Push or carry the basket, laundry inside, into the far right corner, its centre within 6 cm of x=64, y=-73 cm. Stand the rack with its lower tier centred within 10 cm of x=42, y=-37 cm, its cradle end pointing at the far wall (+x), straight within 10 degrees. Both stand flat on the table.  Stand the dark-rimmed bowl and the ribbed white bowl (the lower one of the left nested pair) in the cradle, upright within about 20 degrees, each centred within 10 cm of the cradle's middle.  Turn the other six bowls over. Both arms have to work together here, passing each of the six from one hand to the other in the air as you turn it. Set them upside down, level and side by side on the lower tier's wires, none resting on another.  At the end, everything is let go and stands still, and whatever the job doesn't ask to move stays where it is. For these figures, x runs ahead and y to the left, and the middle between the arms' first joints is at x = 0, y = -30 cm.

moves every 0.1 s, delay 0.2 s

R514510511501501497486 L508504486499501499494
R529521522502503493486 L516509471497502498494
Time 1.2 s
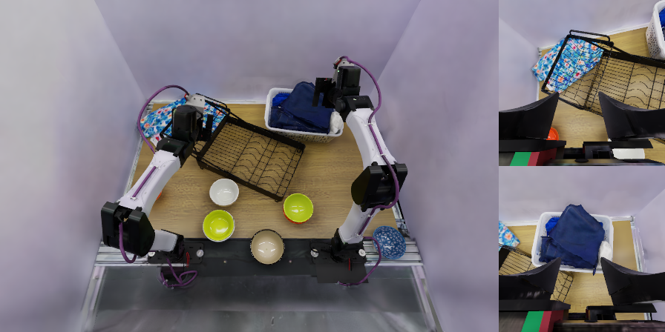C561 R577672423501552585600503497086 L448678393498545589598518494085

R544532534503504490472 L524513455496502496488
R554539543504505487481 L529507445497501494492
R557538547505505485477 L529504440498499493485
R556533549507504484489 L528507437497498493490
R550526547509503485492 L528514434495497493483
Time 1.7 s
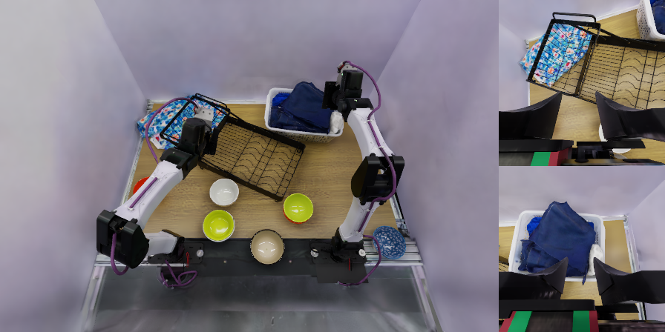C561 R588684430508554584600496493053 L456684380504551586598516486071

R546520546510503486500 L527518432494496493489
R535513543511502489500 L525520431493495493483
R527507542512501491500 L523520432493494493490
R517492533512501493500 L522520433494493494484
R511482524511500495500 L521520434494492494490
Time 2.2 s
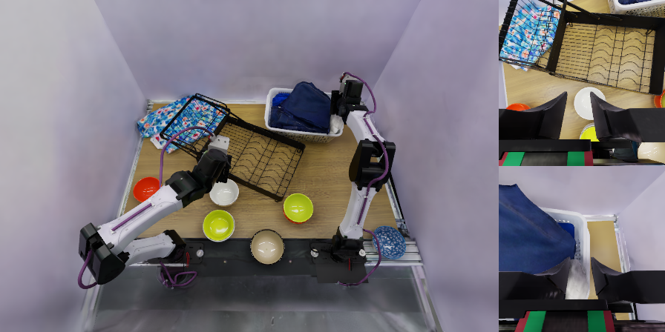C561 R605705443518554582598484489044 L473690353516556581597508476046

R504478515509500496500 L520521436494491494490
R503477512508500497500 L519522438495490494500
R502478512507500497500 L520521441495490495500
R504479511507500497500 L523515443496490493500
R503481510506500497500 L525510449497490491500
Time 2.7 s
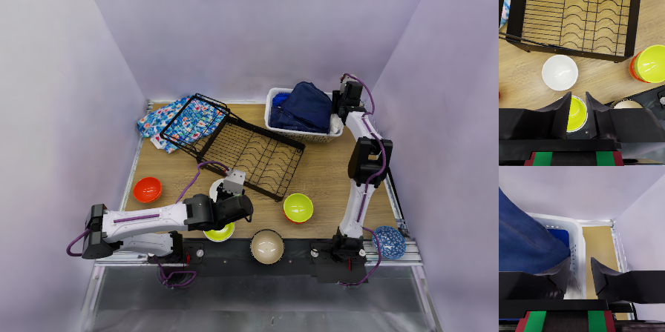C561 R608707447520550584597481488044 L486700324523564573595501470031

R503489506504500498500 L525509453498491490500
R501497502 L521514464500491491500
L518518473501492492500
R500503500 L511509489502492493500
R500503499 L507499499503494494500
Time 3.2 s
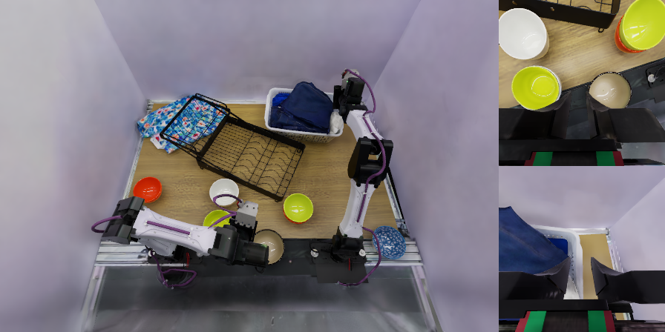C561 R609701450521544587597479487044 L496710301524570568596495471031

R500503499 L504492505504495494500
L503491506504496495500
L502491506505497496500
L502491506505498497500
L501492505504499498500
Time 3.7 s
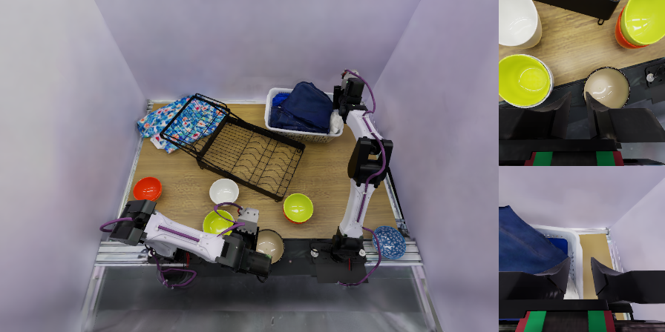C561 R609702450521544587597479487044 L498713299523570568597491476031

L501493504503499499500
L500495502
L500496501
hold
hold
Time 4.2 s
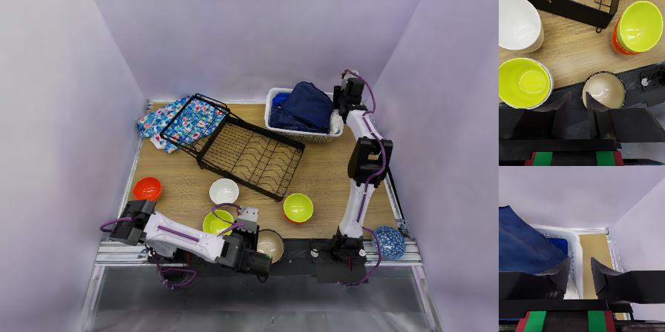C561 R609702450521544587597479487044 L499711300524566571597489477031

hold
hold
hold
hold
R500513499 L503510497
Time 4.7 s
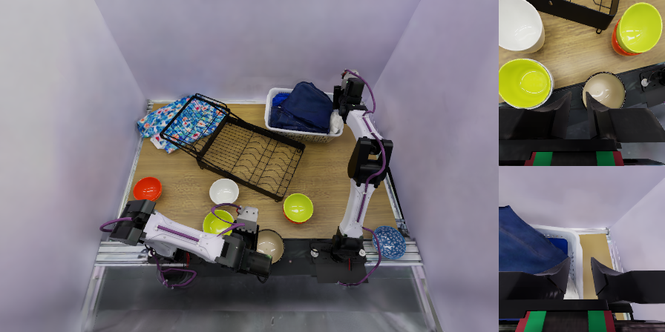C561 R609702450521544587597479487044 L499710300524566571597490477031

R501525498 L506520494
R502535498 L507527493
R501541498 L507532493
R501534500 L503530496
R500531500 L502526498
R499532499 L501520499
R498534497496499501500 L501517499
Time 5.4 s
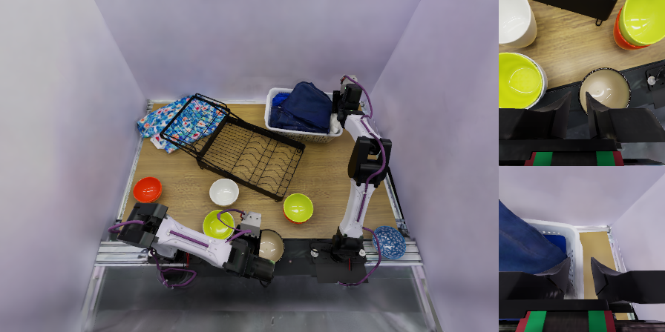C561 R610707450523542588597479485044 L501717298523566571597491476031

R498535496495499501500 L500514500
R497536494494499501500 L498513500
R497535493493499501500 L497512500
R496530494494499501500 L496511501
R495521496496499501500 L496510501
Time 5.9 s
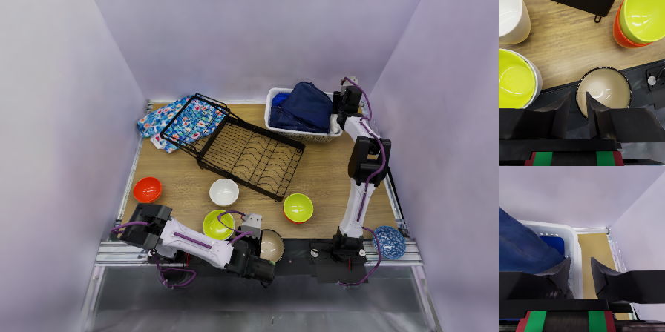C561 R611710450523540589596479484044 L502720298525566571597489477031

R495517496496499501500 L496510501
R495515497497499501468 L496509501500500501469
R495514497497499501468 L498505500500500501469
R497512497497499501477 L500502500500500500481
R504510496497501500493 L499501500500500500494
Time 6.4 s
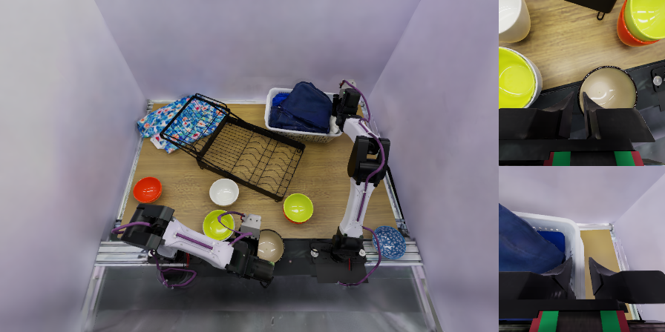C561 R610713450521542588597480486027 L501722298524566571597490477013

R505511496497501500493 L499501500500500500494
R504510496497501500493 L499501500500500500494
R511510496497502499490 L498489502
R519509495497504498490 L497478504
R533508495497505498504 L491467514500498500494
R547507495497506497500 L487456524500497499494
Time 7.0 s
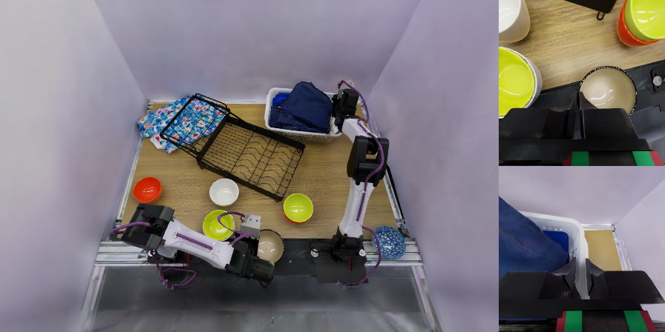C561 R609713450521542589597480487019 L501722298524566571597490477007

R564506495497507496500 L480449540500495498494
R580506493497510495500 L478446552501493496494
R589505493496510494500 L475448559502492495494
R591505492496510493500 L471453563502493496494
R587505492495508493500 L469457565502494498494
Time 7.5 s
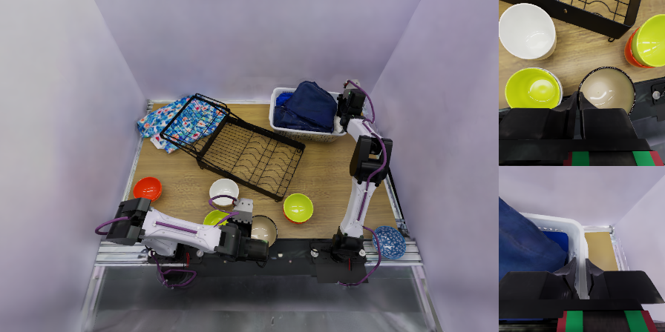C561 R616713451519540590598483487019 L494712311517566573598491485007

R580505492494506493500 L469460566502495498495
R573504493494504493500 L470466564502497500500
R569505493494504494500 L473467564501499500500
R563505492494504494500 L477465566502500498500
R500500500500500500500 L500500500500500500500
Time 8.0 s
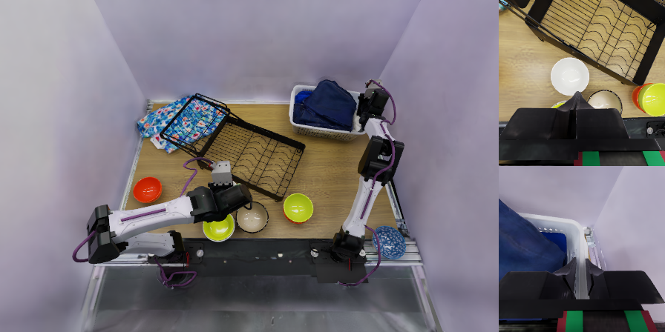C561 R639713452523538589597482483019 L478700338502564577599491505000

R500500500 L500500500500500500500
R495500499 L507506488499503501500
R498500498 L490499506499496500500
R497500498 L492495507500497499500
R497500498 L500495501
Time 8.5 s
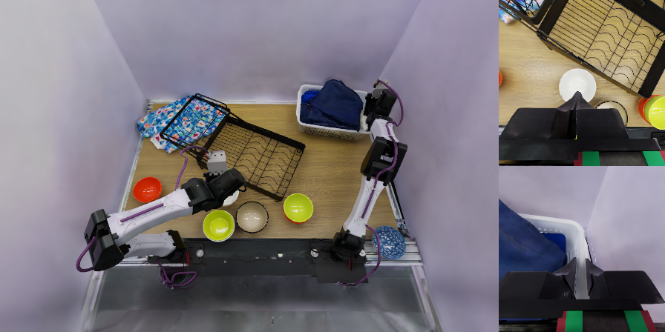C561 R646713453523536590597482482019 L473699344498565576599493509000

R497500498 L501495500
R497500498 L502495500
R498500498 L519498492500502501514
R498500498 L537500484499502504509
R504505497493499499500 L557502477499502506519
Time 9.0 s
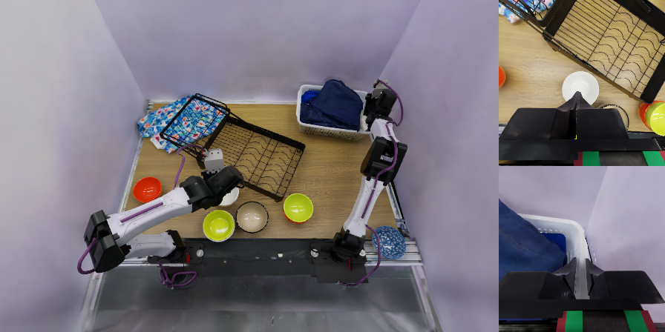C561 R646713453524536590597482482019 L472700345496565576599493511000

R509511495488497498500 L563503476500499507509
R516510494489499496500 L561502476501496507517
R523509493492500495500 L558501475502495507510
R529509491496502494500 L554502476503495507508
R535508489497503493500 L549505477503496508500
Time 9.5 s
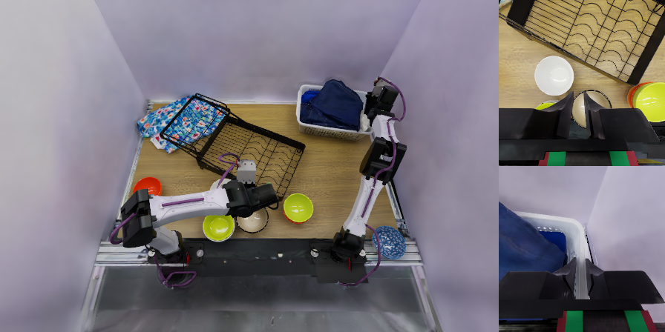C561 R646714453523544587597483483019 L497703335496568573600504502025

R536508489497504493500 L534512483503496508500
R538508489497504493500 L524516488503496507500
R540507488498504493500 L508510495503496505500
R542508487498504493500 L500501499503497503500
R543507487498504493500 L497493502503498501500
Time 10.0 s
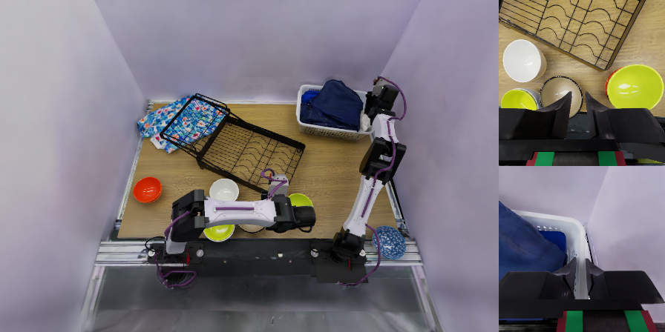C561 R646714453522545586597482484019 L517710326490568572599512503030

R544507486498504493500 L498490503504498500500
R544508486498505493500 L499491503504499500500
R543507487498505493500 L499491503504499500500
R542507487499505493500 L499493502503499500500
R540507488499505493500 L499495501
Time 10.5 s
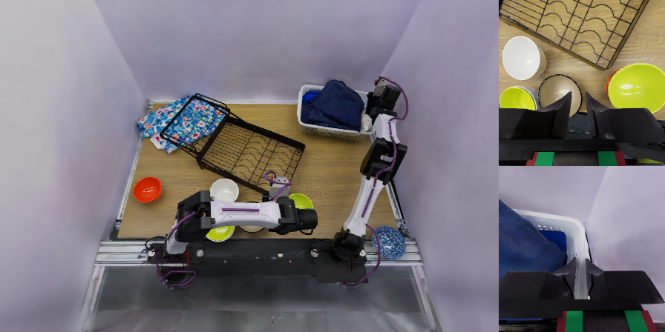C561 R647714452521546586597482486019 L516711326487568573599513505030

R540507488499505493500 L499497501
R540507488499506493500
R523509494499501495514
R505510500499496498512
R502510501500496499525
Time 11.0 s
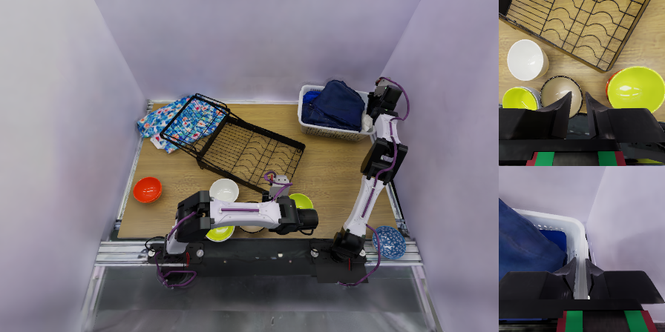C561 R648714452521546586597482486019 L516709326487566574599513506030

R498506503501497500515
R498505503501498501512
R495505504501497502500
R494505505501497502500
R494505505501497502500
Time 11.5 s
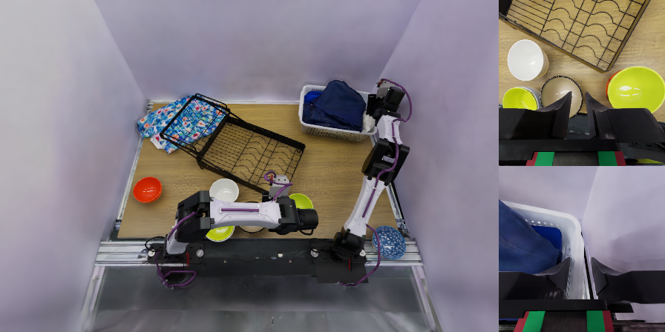C561 R652715450522547586597478487045 L516709326487566574599513506030

R494505504501498502500
R494504504501498501500
R494504503
R496504503
R497503502
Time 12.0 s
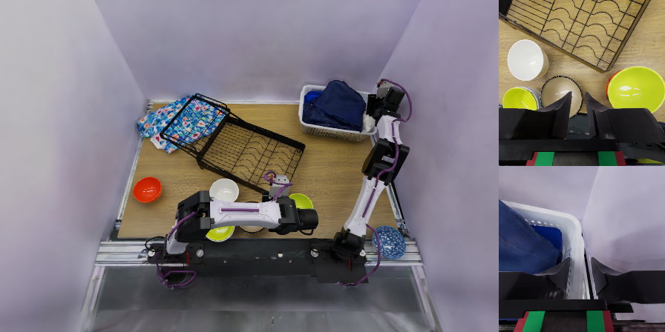C561 R652715451522547586597479487045 L516709326487566574599513506030

R497503501
R497503500
R498503500
R498503500
R498503500
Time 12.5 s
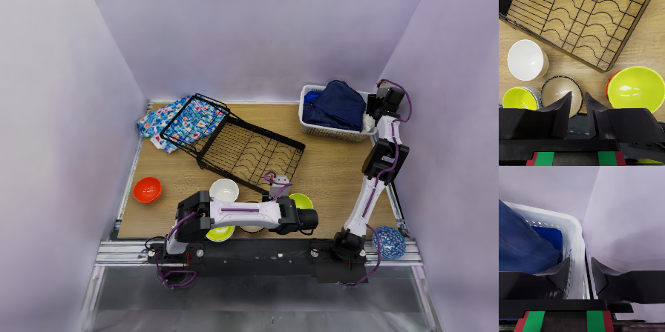C561 R651715451521546586597479488045 L516709326487566574599513506030

R498503499
R498503499
R498503499
R498503499
R498503498
R498502498
R496497500 L503507491499502500500
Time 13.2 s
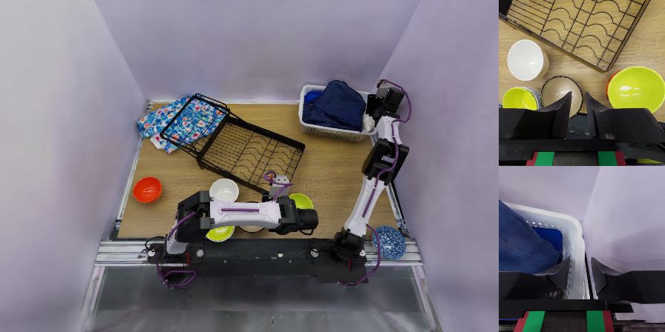C561 R651715452521545587597479488045 L516709326487566574599513506030

R493492502500500501500 L507513483499504501500
R493484504501500501500 L507513484499504501500
R492475505502499501500 L506510487
R492464505504499500500 L502517494
R493453506507498499500 L498524498
R494439504511498498500 L497529498
R495424503514497498500 L499529499
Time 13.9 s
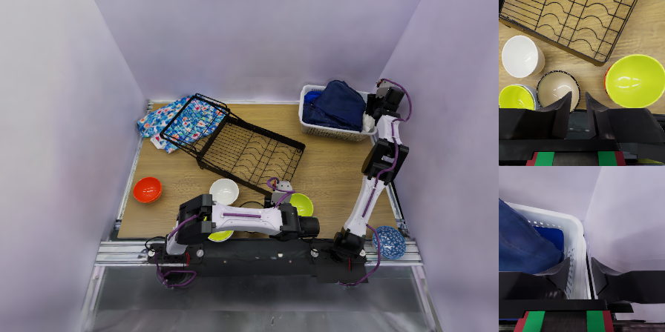C561 R651715451520547586597480488045 L518712322490566575599514501030

R494424503514497498500 L502524499
R495425503514497497500 L503521499
R497427503514498496500 L502516499
R499427504515499496500 L502513499
R500427505515499496500 L501511499
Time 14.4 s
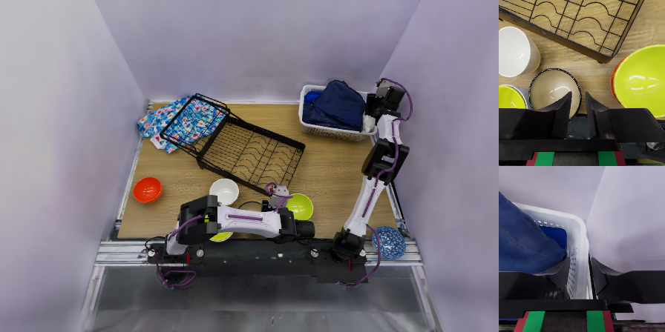C561 R649715451518548586598482490045 L516719322489566575599515501030

R500427506515499495500 L501509499
R501429506515499495500 L500508499
R501433506514499495500 L500507499
R503443505512500495500 L500507499499499500470
R505460505510501496500 L499507498499499501470
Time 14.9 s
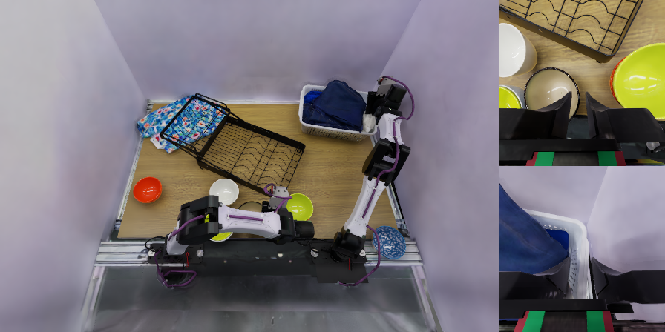C561 R648709451516545588598483491045 L517721322490566575599514501030

R505479505506501497500 L499507499499499501482
R505496503502501499500 L500506498499499500494
R504506501 L499506499499499500494
R503509500 L500506498499499500494
R503513500 L499494500
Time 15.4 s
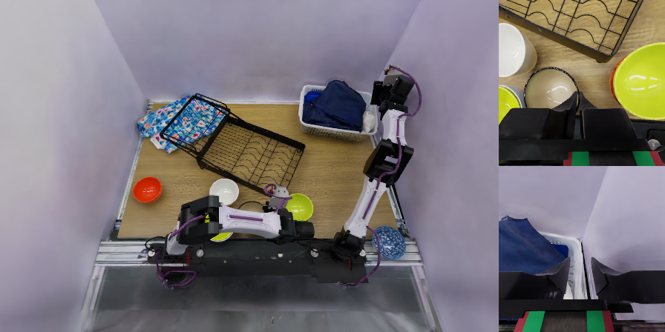C561 R648694453518534592597480489045 L517721322490566575599514501007

R503513499 L499482501
R503513499 L495469509500500500494
R503513499 L493455516
R502513499 L485441531502503500494
R502512500 L478428543503506500494
